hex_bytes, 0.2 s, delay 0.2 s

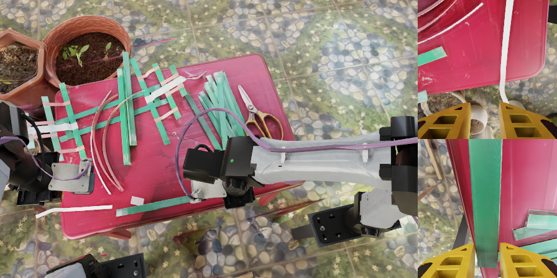R 62 702 142, 4 100 1, -14 0 99, 16. L -323 631 133, 0 100 -2, 6 -2 -100, 18. Camera 743, 0 93 36, 100 0 0

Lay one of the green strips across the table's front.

8057FC8478087F3804FFF800800800800800800CA1
